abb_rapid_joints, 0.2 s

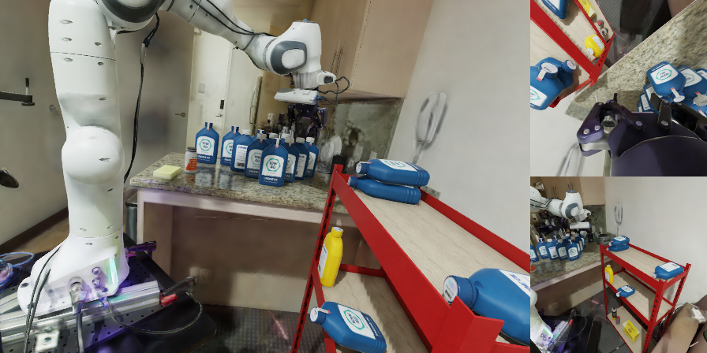R joints -18 -4 0 -110 11 128 -29, 612 -164 256, 40 2 -92, -8 100 -2, 73. Camera -196 -661 342, 75 61 -27, 66 -74 15
MoveAbsJ [-18.2,-4.2,0.4,-110.3,10.5,127.8,-29.3], vmax, fine, tool0;
g_MoveTo 73.2;

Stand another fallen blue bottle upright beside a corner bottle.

MoveAbsJ [-20.2,-3.7,-0.5,-110.6,6.4,130.6,-20.7], vmax, fine, tool0;
